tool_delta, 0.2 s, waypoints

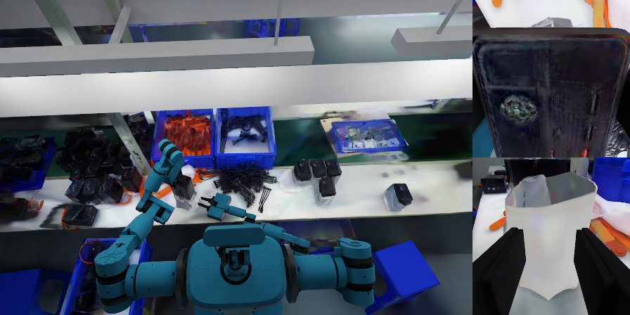R -219 1373 639, -93 14 35, 35 -1 94, 31. L -329 1185 678, -3 100 1, 35 0 94, 70. Camera 1470, -1 83 56, 100 2 0

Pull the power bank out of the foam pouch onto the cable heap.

R513499487501477500512 L500500499500501500470
